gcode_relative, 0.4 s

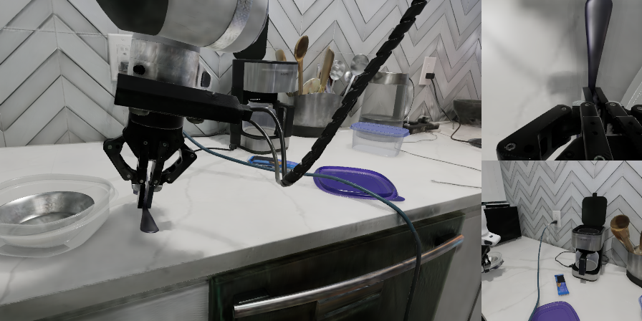R 467 203 50, 3 17 -99, 20 97 17, 7. Camera 44 316 254, 79 -52 -31, -54 -84 5

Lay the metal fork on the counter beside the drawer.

G91 G1 X0.0 Y-0.5 Z-18.2 A0.0 B0.0 C0.0 S0.0
